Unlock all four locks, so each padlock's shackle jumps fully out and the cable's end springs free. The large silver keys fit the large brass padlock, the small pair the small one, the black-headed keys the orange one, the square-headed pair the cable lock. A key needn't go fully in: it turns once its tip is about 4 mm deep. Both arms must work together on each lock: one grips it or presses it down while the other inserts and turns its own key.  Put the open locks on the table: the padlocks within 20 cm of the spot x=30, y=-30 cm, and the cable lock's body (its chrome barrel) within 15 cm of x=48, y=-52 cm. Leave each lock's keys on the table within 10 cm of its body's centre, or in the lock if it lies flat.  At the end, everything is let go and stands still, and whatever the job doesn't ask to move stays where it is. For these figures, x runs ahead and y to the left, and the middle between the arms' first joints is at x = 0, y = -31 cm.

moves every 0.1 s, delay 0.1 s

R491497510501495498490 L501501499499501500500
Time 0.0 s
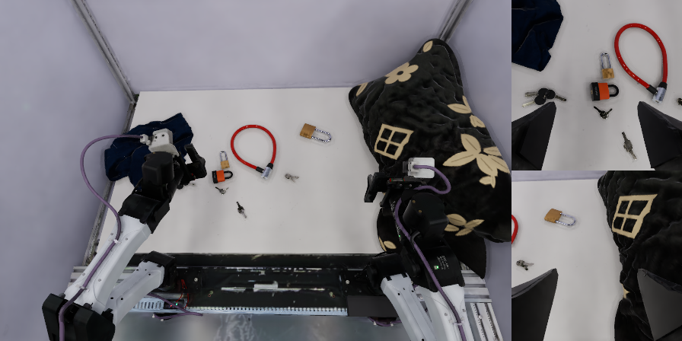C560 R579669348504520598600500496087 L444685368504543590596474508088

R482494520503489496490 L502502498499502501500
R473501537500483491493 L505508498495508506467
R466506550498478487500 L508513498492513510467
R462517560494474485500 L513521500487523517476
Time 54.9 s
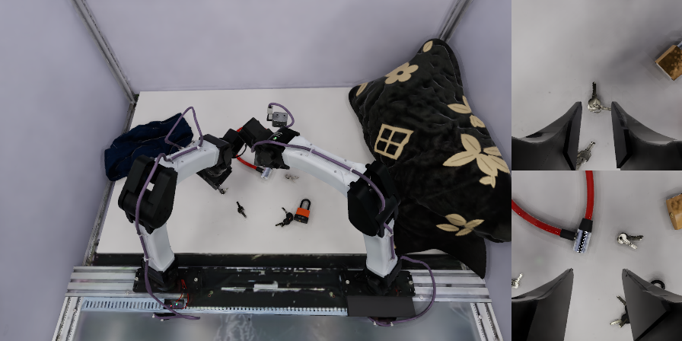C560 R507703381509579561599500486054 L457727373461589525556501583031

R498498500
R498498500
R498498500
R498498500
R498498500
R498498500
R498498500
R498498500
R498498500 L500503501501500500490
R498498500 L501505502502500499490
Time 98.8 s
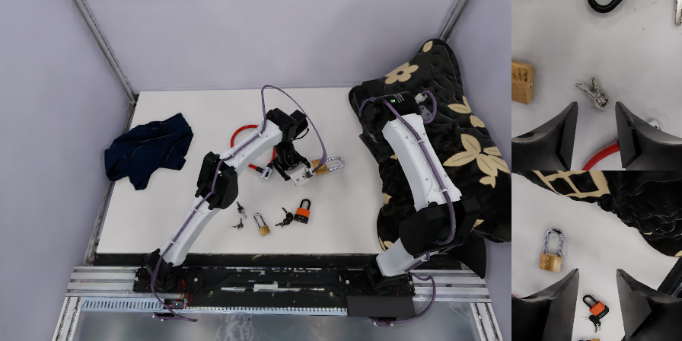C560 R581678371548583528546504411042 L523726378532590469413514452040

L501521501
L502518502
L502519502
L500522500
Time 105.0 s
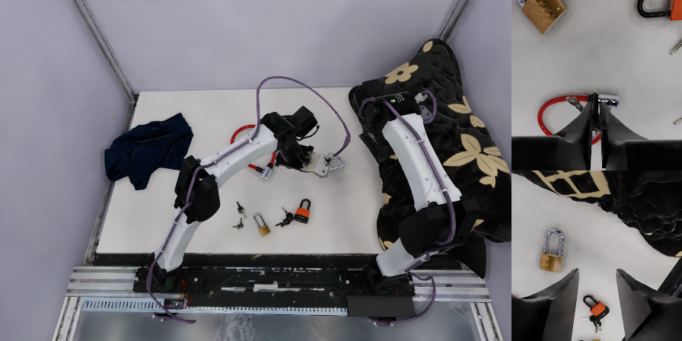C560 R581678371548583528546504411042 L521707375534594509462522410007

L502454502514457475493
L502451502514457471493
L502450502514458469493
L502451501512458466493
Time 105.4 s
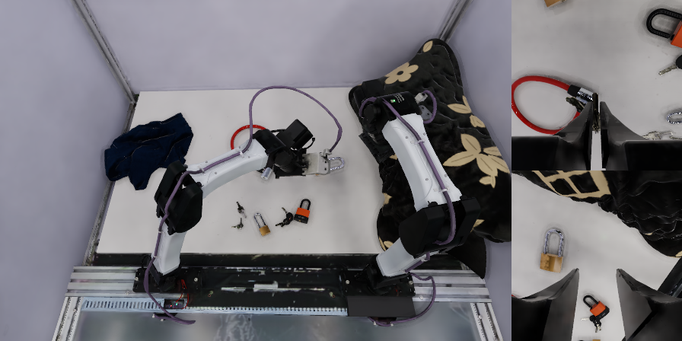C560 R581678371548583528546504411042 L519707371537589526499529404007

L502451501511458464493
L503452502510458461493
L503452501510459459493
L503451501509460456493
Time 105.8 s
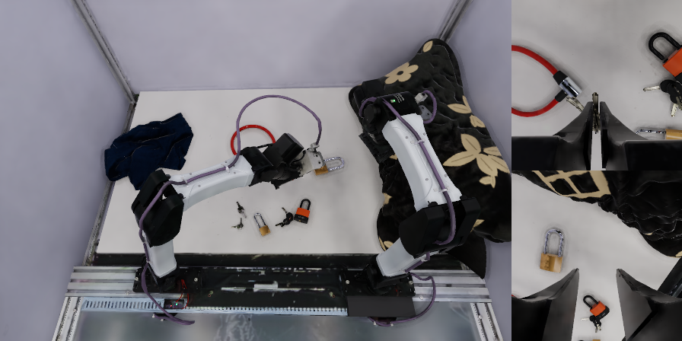C560 R581678371548583528546504411042 L516706367542580543537528412007

L503449501508461454493
R499500501501500500500 L501449502507462452493
R498500503502500500500 L500450501506462451493
R492507510503501502536 L498448500505463450493
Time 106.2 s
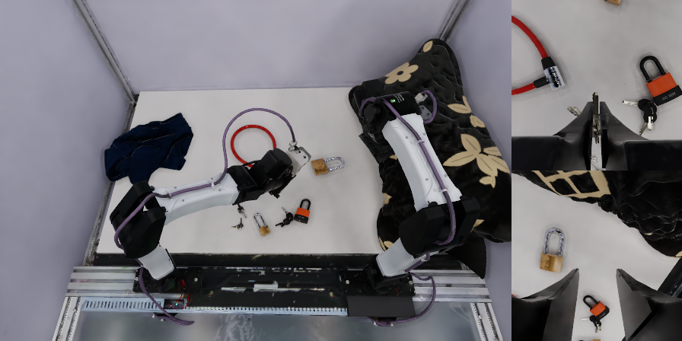C560 R581678371548583528546504411042 L514705363546569556566516427007

R485515517504502504536 L497444498504464450493
R474532525503505506525 L497437499503466447493
R463548530501506507500 L495432500503467445494
R455565527495507507500 L494430500502469442494
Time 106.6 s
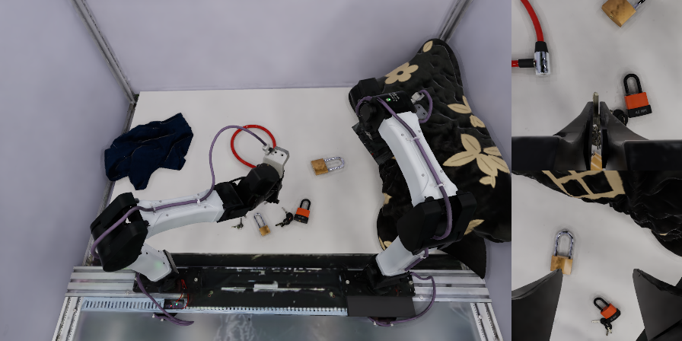C560 R578681376547583530543508410077 L511702359547553570587486453007

R453574521491509507500 L493430499501470441494
R453565518490510506500 L492430497500473439494
R454552516490512505500 L491430496499474438494
R453542523495511506500 L488430496498476436494
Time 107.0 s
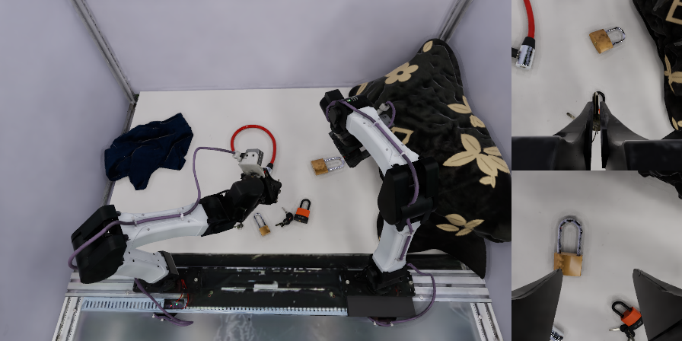C560 R565702384547586519537501407077 L510693356548536580582449474007

R453538527498511506500 L486429496498478435494
R463540519498509505500 L483431495497480434494
R470540514498507504500 L482433493496482434494
R482533503498504503500 L482440492495486439494
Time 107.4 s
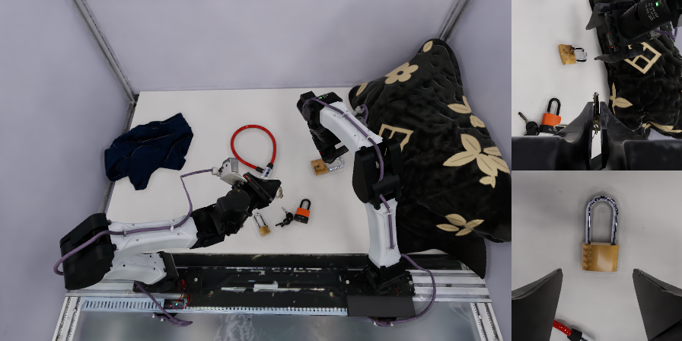C560 R553716395547587515529501404077 L508685352547519586553416490007

R488524500499502503500 L482445491494488443494
R492515495498501503500 L485459492495492457494
R496514487495501501500 L488470492496495469494
R497514484494500501500 L489474496498496478494
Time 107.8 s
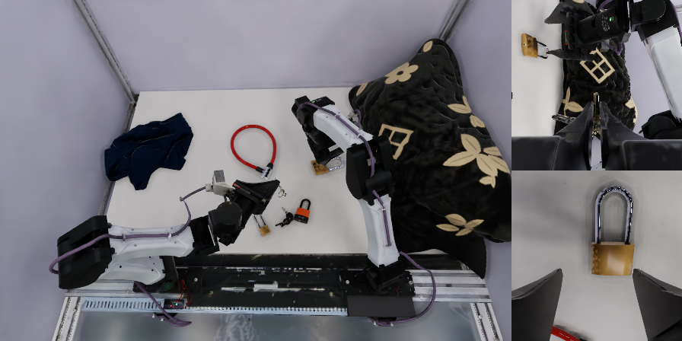C560 R550721398546587516527503404077 L507680349545509589519402500007

R498513484493500501500 L489474499500496483494
R497511485494500501500 L489472500502495485494
R496508487495500501500 L489472500502495486494
R496508487495500501500 L489473500503495487494
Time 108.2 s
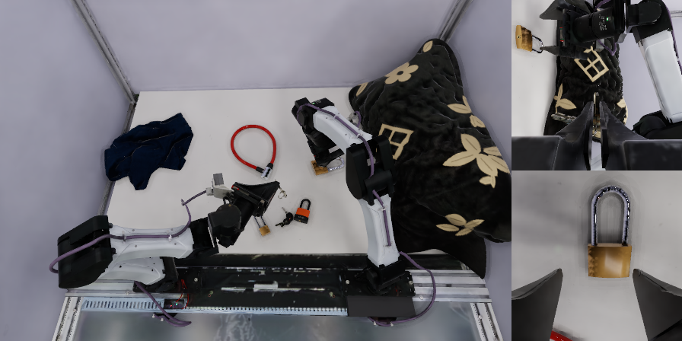C560 R551723397547587515527502404077 L507680348546508589513401503007

R496508487495500501500 L489474501503495488494
R496507488495500501500 L490476501502496490494
R497504491496500501500 L493483501502497493494
R499502494 L497492500501499496494
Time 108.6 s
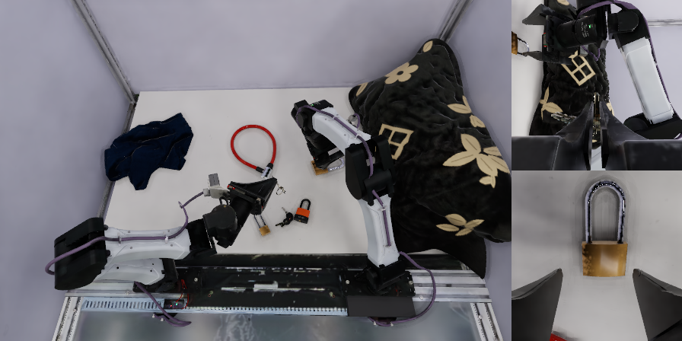C560 R550724395546588513527500404077 L505674348543502590504400501007

R501501495
R502501496 L502504500
R502501497 L502506500
R502501498 L502506499
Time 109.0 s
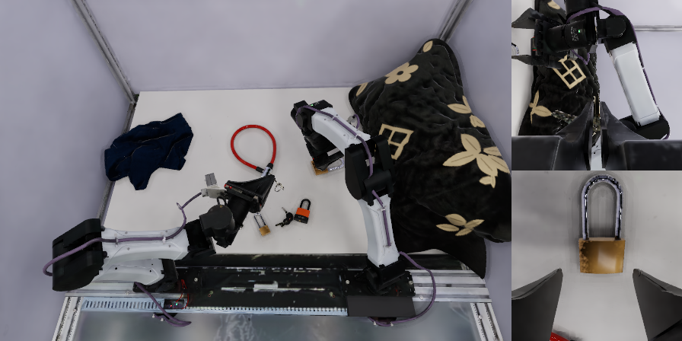C560 R549724394545589511526499404077 L504672348541500591499400500007

L502505499
L502504500
L502503499
L502502499
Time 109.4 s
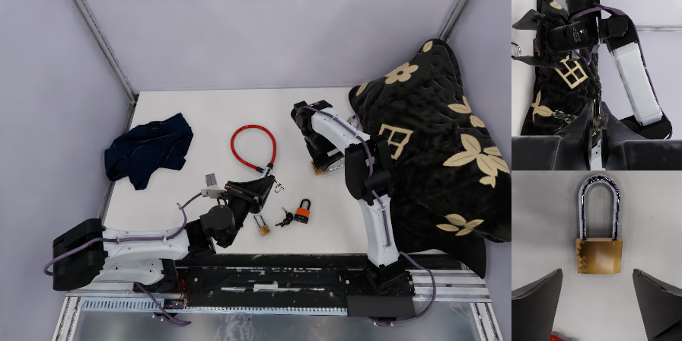C560 R549725394545588511526498404077 L504673348541500591500400500007

L501501499
hold
hold
hold
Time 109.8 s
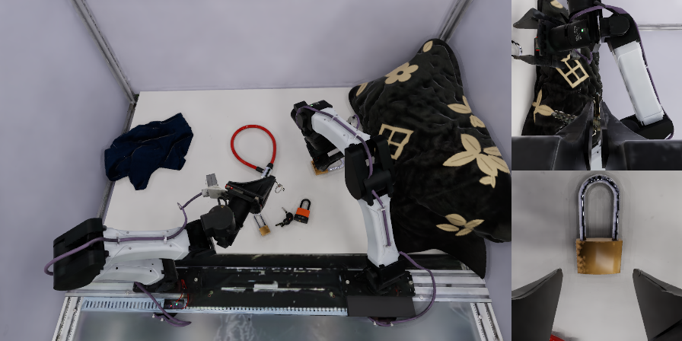C560 R549725394545588510526498404077 L504673348542501591501400500007

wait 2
R501503504502500500500
R502506507503500501500
R503508508504500501500
R503508510505500502500
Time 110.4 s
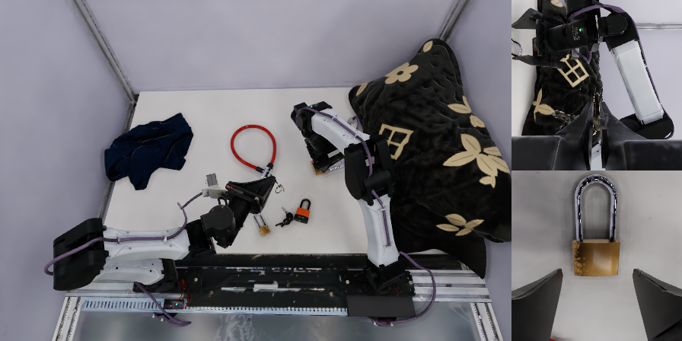C560 R550726393546588510526497404077 L505673348542501591501400500007

R501510511505500502500
R501511511505500502500
R501510511504500501500
R502512508503500501500
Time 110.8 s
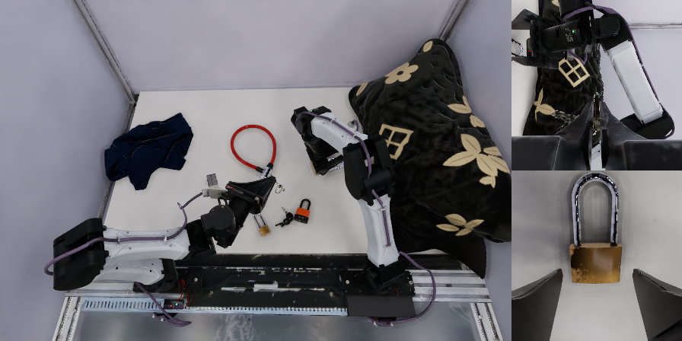C560 R550730393545588510526498404077 L505673348542501591501400501007

R502510507
R503509505502500500500
R503506506
R503504506501500500500
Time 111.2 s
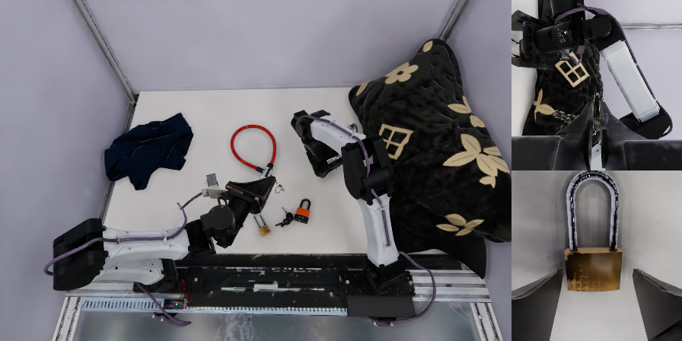C560 R550734392546588510526497404077 L504673348542501591501400500007

R503502506
R503500506
R502498507
R502497508
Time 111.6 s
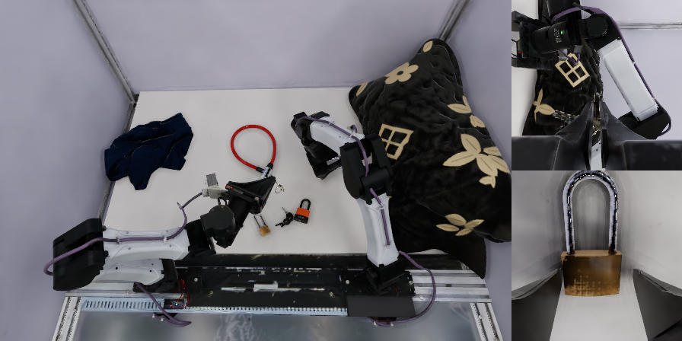C560 R550735392546588509526496404077 L504673348542501591501400500007

R502497508
R502497508
R502497507
R502497507
R500497506
R498497505
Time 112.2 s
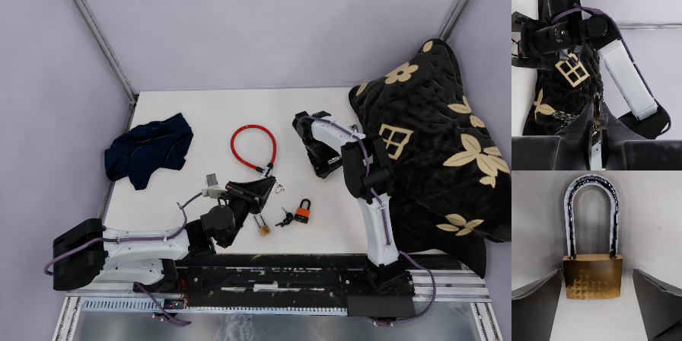C560 R551735392546588509526496403077 L504673348542501591501400500007

R498497504
R498497503
R499498501
hold
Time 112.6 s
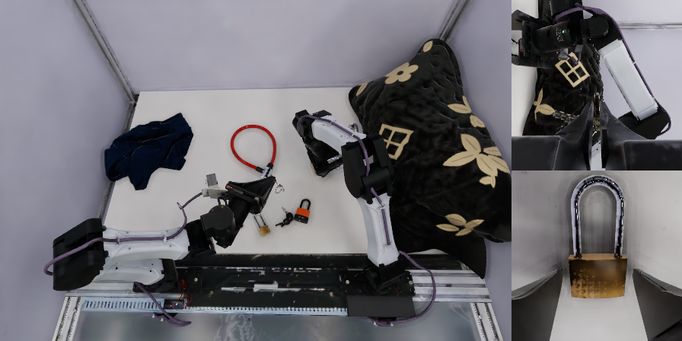C560 R551735393545589510526498404077 L504673348542501591501400500007

hold
R500499500501500500460
R500499500501500500460
R500499500501500500460
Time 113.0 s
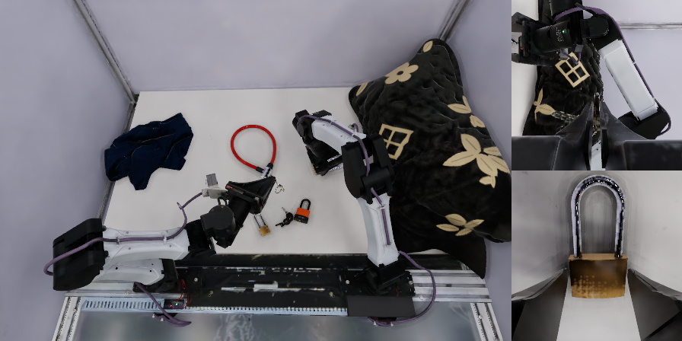C560 R551735393545589510526498404061 L504673348542501591501400500007

R500499500500500500460
R500499500500500500460
R500499500500500500460
hold
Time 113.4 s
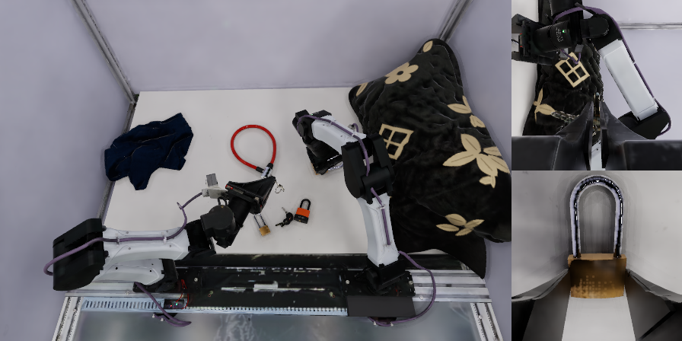C560 R551735393545589510526498404057 L504673348542501591501400500007

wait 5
R500496498
R501494497499500499490
R500488497
R500483497499500501490
R496472498501501507490
R493462501503503513490
R482445502508503525490
R476427503513503534490
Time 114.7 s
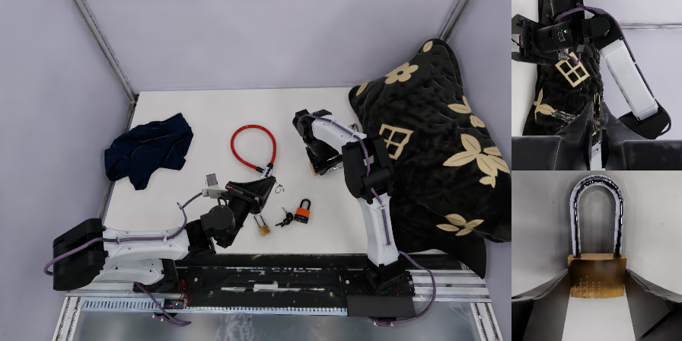C560 R550734393542590508526497403057 L504673348542501591501400500006

R465412502519500543490
R456409499522496549490
R447412499525490550490
R441415502529485551490
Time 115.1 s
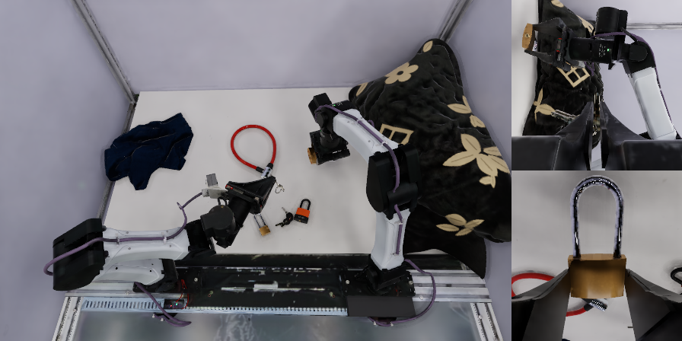C560 R544713391510597521520519404057 L504673348542501591501400500006

R441427503533481549490
R443435503537479548490
R447442498538476546490
R449443494539473544490
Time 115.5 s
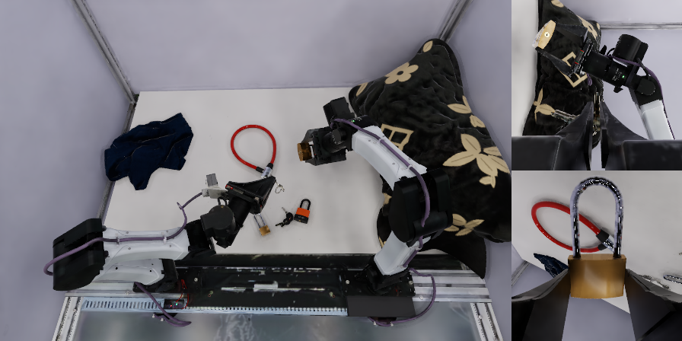C560 R533702386472588538519544412057 L504673348542501591501400500006

R450440490541470543490
R451436486543467542490
R453435479543465541490
R456436473542462539490
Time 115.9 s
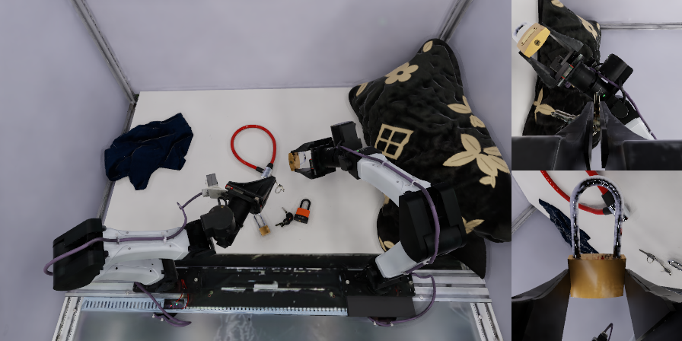C560 R524703379441568544518564425057 L504673348542501591501400500006

R459430468541460537490
R460424463540457535490
R461422461540454533490
R464429457539452530490
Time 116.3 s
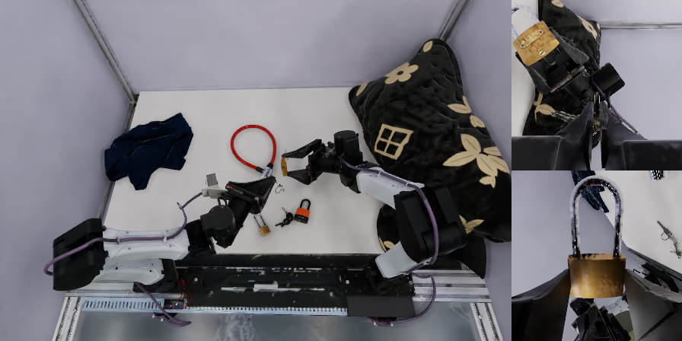C560 R515696374417540538515582445057 L504673348542501591501400500006

R466437454537450527490
R468439455537450525490
R471437463537453523490
R474440468536457522490
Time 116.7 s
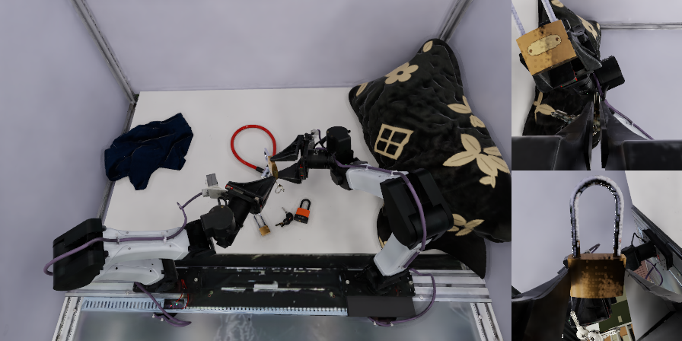C560 R505687366402517511513593467057 L504673348542501591501400500006

R479450477530467517490
R483462485523476513490
R492473487517484509490
R498479489514488507490
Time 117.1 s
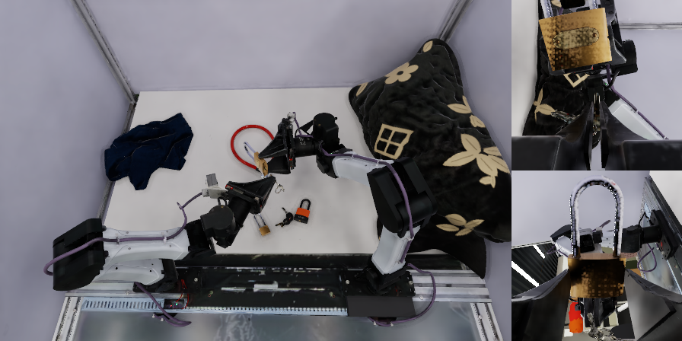C560 R496678364401505490507599486057 L504673348542501591501400500006

R501481488512490506490
R501482488511491506490
R501481489511491506490
R501482489510491506490
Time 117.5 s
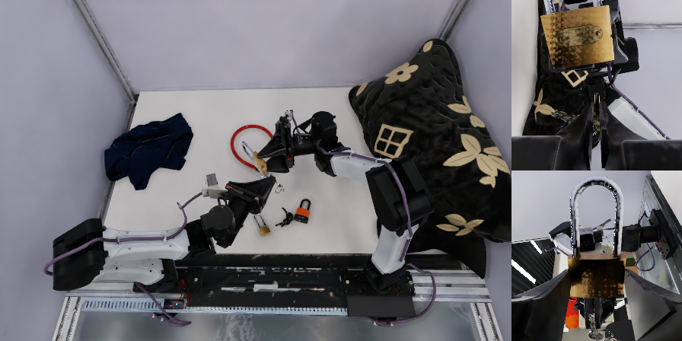C560 R496677364401505488506599489057 L504673348542501591501400500006

R501483490510492506490
R501487491508493505490
R501492494505496503490
R501496497502498501490
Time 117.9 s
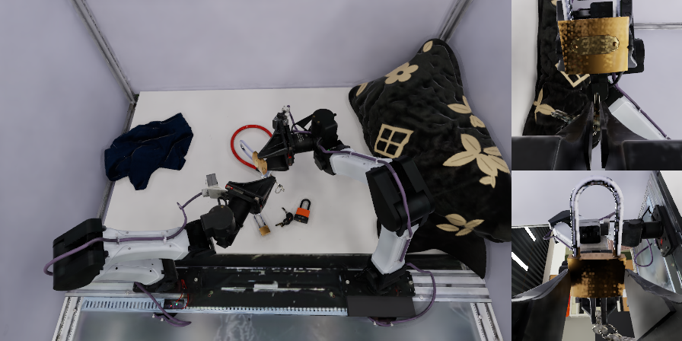C560 R496674362402502482502600496057 L504673348542501591501400500006

hold
R500500502
R499500502
R499500503
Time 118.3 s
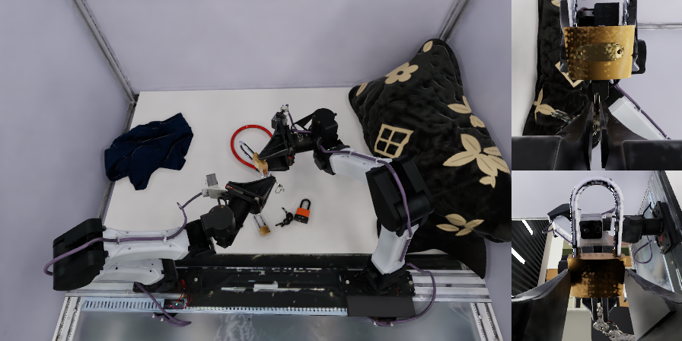C560 R496672360402501479501600499057 L504673348542501591501400500006

R500500503
R500500502
R500501502
hold
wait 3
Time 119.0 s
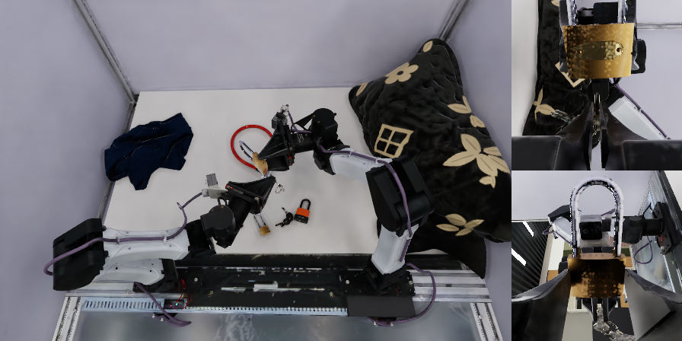C560 R496673361402501480501600498057 L504673348542501591501400500006

hold
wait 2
L498500503
L494499507
L492499508
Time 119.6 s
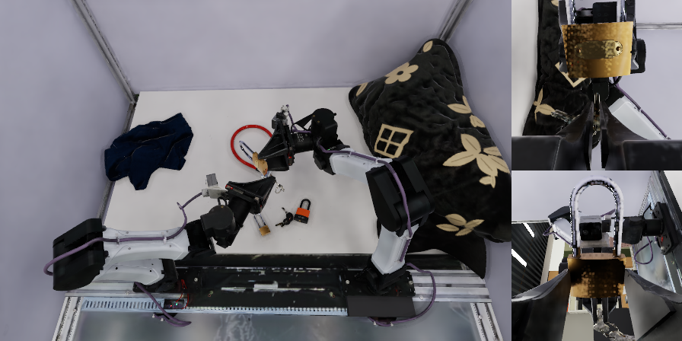C560 R496673361402501480502600497057 L504673348542501591501400500006

L494500506
L498502502
L503504498499503502494
L503505498499503502494
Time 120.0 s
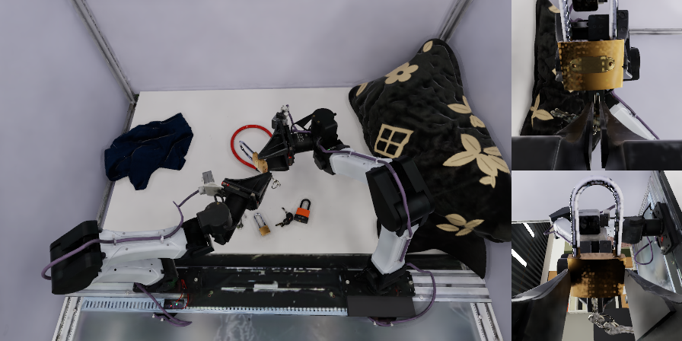C560 R496673361402501480502600497057 L502672350541500591500400500006

L502505499499502502494
L502504499499502502494
L502504499
L501503499
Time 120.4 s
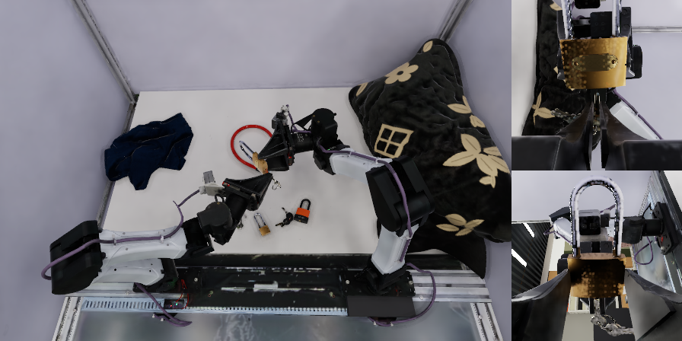C560 R496673361402501480502600497057 L502673350542501591501400500006

hold
hold
hold
hold
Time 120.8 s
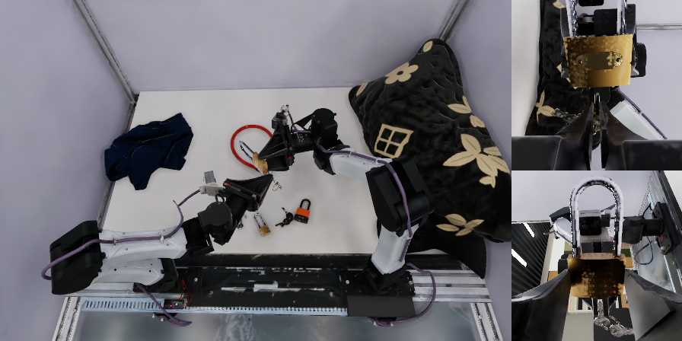C560 R496673361402501480502600497057 L503673350543502590502400501006

hold
L499499501
L498498502
L498498502
L498498501
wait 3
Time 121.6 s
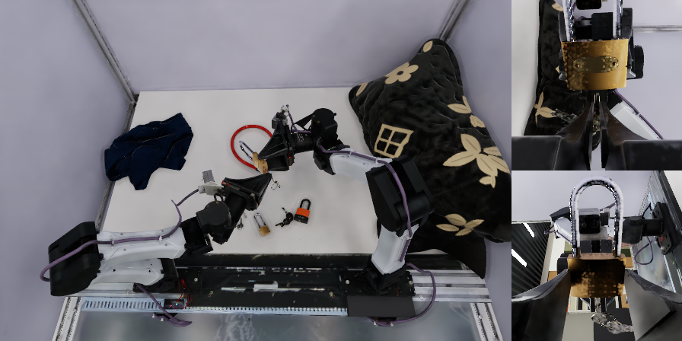C560 R496673361402501480502600497057 L502673350542501591502400501006

hold
L500500502
L498500503
L497500505500499500494
L497499505500498500494
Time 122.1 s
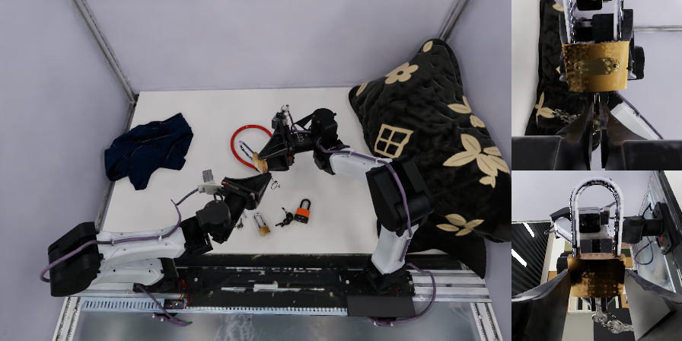C560 R496673361402501480502600497057 L502673351542501591502400501006

L497499505
L496499505500498500494
L496499506
L496499505500497499494
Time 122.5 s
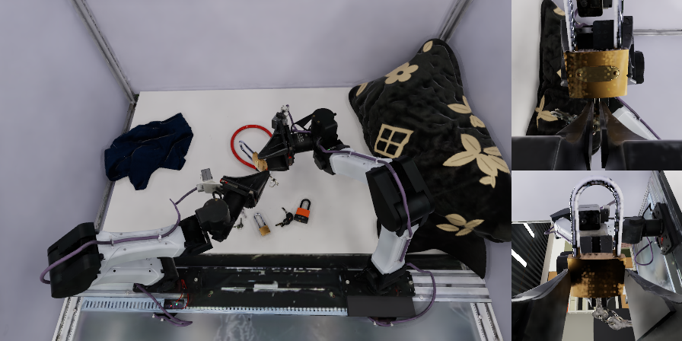C560 R496673361402501480502600497057 L501673352541502591502400501006

L496499504
L497499503
L497499503
L497499503
L497500503
L497499503
L497499503
L498500503
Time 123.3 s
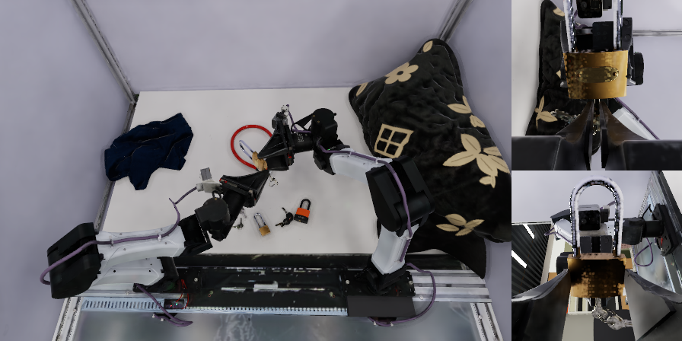C560 R496673361402501481502600497057 L500673353541502591502400501006

L498500503
L498500502
L498500502
L498500502
L499500502
L499500502
L499500502
L499500501
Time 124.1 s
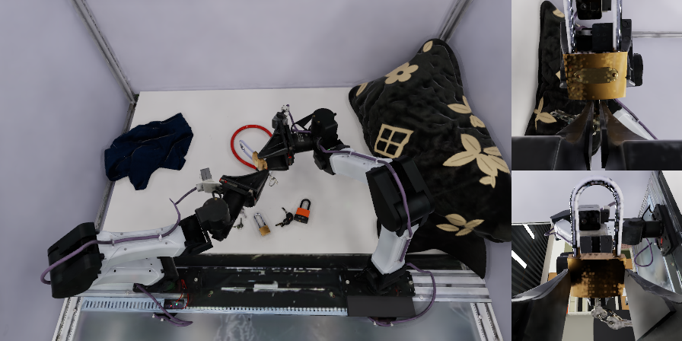C560 R496673361402501481502600497057 L500673353540501592501400501006

L498500501
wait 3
R502512495493499492490 L496519499493500513494
R504525492487499483490 L493539498485500525494
R505521491490499481490 L492536497483500527494
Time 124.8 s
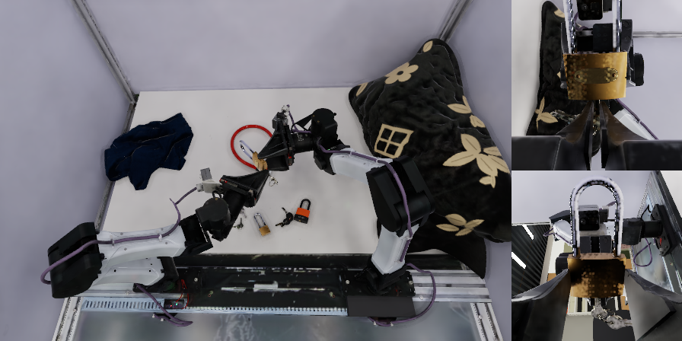C560 R496674361402503482504600496057 L500674353540504592504400503006

R505511492497499483490 L491527497483500524494
R504501494505498486490 L491518497485500521494
R504497494508498487490 L490515497486500519494
R504497495509497488490 L489514497486500519494
